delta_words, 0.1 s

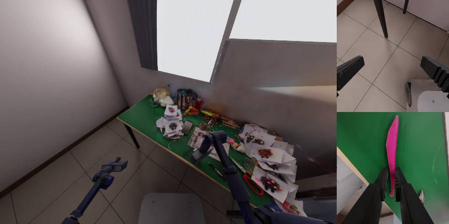R 201 731 257, 0 100 -1, 86 0 50, 9. L -430 884 297, 1 83 56, 100 0 -1, 82. Base. Camera 746, -2 69 72, 100 2 0

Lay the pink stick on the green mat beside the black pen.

R open 18 L right 0 tipaway 0
